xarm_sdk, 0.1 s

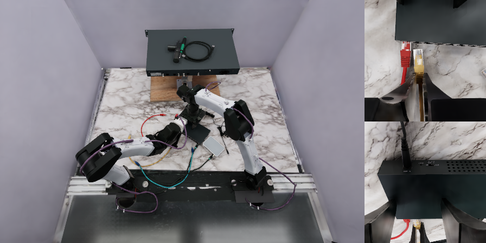R 318 -6 39, 4 -2 -100, -60 -80 -1, 59. L 235 62 34, 62 -40 -67, -54 -84 0, 10. Camera -171 38 933, 49 -1 -87, -1 -100 0
right.set_servo_cartesian([317.9, -5.9, 39.4, -179.6, -2.4, -36.7])
right.set_gripper_position(559)
left.set_servo_cartesian([235.5, 62.2, 33.6, 179.7, -48.0, -32.5])
left.set_gripper_position(93)

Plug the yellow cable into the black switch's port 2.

right.set_servo_cartesian([311.3, -14.0, 13.4, -183.9, -2.4, -36.5])
right.set_gripper_position(570)
left.set_servo_cartesian([234.6, 64.2, 32.5, 180.0, -47.7, -32.5])
left.set_gripper_position(0)
